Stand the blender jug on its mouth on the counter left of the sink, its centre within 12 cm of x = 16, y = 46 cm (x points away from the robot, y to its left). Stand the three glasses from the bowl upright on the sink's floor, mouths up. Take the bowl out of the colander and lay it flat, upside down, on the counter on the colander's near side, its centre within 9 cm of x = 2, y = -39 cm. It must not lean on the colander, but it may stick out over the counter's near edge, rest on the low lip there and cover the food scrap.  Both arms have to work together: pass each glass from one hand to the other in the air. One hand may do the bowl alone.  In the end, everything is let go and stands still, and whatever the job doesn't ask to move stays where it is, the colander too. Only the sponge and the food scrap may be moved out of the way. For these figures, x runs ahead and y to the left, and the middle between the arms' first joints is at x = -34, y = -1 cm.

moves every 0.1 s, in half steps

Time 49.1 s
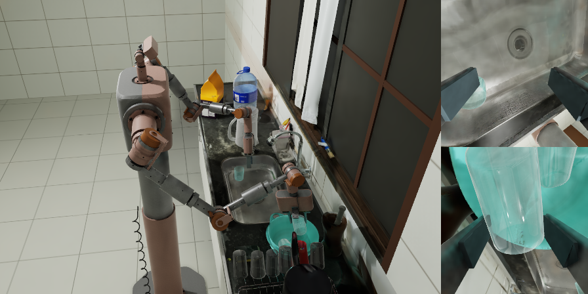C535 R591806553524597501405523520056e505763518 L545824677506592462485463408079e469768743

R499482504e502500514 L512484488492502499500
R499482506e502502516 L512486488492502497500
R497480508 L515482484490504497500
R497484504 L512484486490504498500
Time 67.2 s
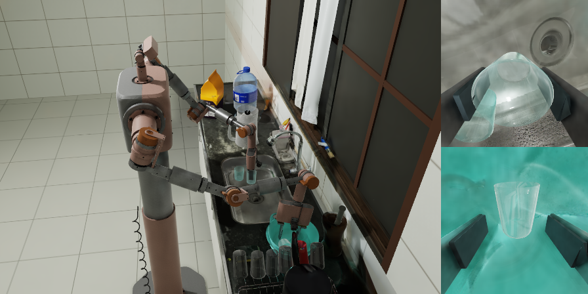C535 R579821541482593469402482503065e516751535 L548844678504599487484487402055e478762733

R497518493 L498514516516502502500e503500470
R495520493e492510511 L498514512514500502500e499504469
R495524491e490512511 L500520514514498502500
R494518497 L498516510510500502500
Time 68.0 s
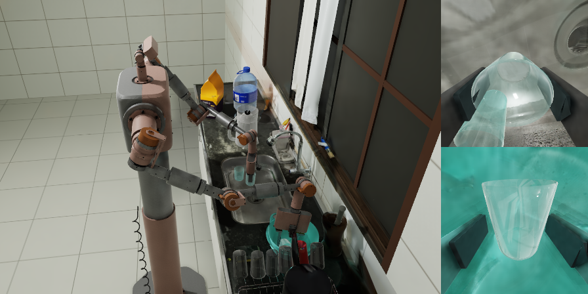C535 R578830538483593468402482502065e513754535 L548851682501600500484500401055e479762725

R499512496 L500514500e494506485
R498508498498500502495 L500508498500500500524e494506487
R498502500498500500495 L498504500500500500524
R500500500500500500489 L500502500500500500508
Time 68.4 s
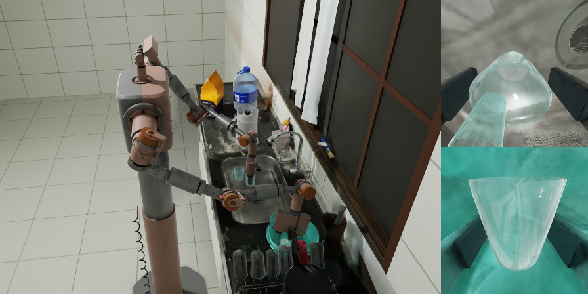C535 R577832538482593468402482502058e513755535 L548853682501600501484501401078e478763724

R500500500500500500489
R500500500500500500489
R500500500500500500489
R500500498500500500489
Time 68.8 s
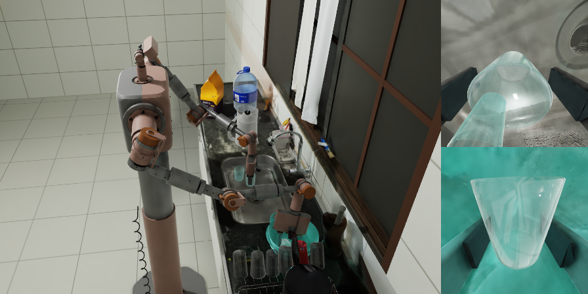C535 R577832538482593468402482502051e513755535 L548853682501600501484501401078e478763724

R500500500500500500495
R500500500500500500495
R500494500500500500495 L500488500
R500486502500500500505 L500476500
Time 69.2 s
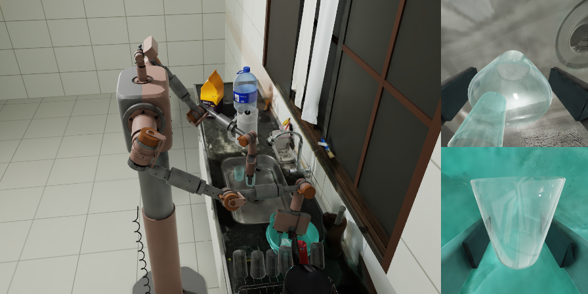C535 R577831538482593468402482502052e513755535 L548852682501600501483501401078e478763724

R502486502 L500476500
R502486502 L500476500
R502486502 L500472500
R502486502 L500476500
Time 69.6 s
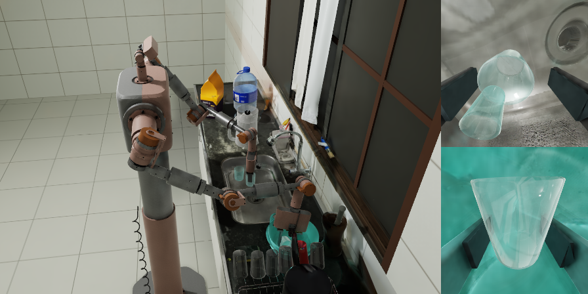C535 R577828539482593468402482502052e513755536 L548847681501600500483501401078e478762725

R502486502e498502510 L499478496500496500500
R502484502e498500512 L497476491500494500500
R501488504 L499480492500496500500
R502486502 L498480490500494500500
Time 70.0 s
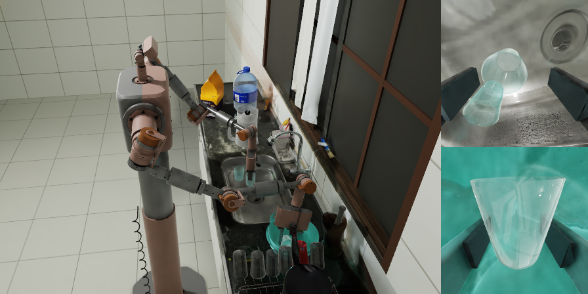C535 R577826538482593467402482503052e513754536 L547842680501600501487501401078e479762725

R500484502 L494478485500490500500
R502488502 L496482487500490500500
R502488502 L494484485500490500500
R499484504 L493482481500488500500
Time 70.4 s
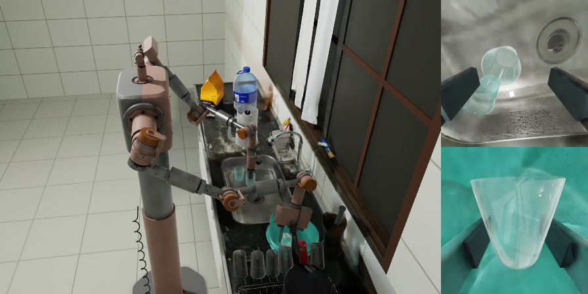C535 R577823539482593467402482502052e513754536 L546838678501600501496501400078e479762724

R499486504 L495484483500490500500
R502486502 L495484483500490500500
R499486504 L495482481500486500500
R499486504e496502512 L495484481500488500500
